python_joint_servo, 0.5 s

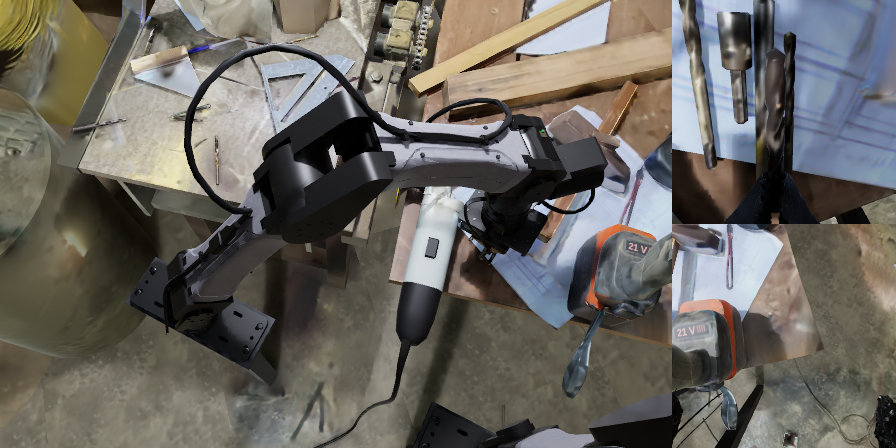R joints -41 90 110 -89 -17 -37, 273 -394 302, 44 2 -90, -1 -100 -2, 94. L joints -48 126 100 -58 6 -41, 282 -113 35, -2 -14 -99, -14 -98 14, 7. Camera -70 -31 801, 33 17 -93, 46 -89 0
right.servo_j([-0.714, 1.579, 1.920, -1.562, -0.303, -0.649])
right.gripper.move(0.094)
left.servo_j([-0.841, 2.206, 1.741, -1.014, 0.111, -0.712])
left.gripper.move(0.007)

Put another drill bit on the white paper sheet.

left.servo_j([-0.858, 2.222, 1.742, -0.988, 0.124, -0.722])
left.gripper.move(0.000)
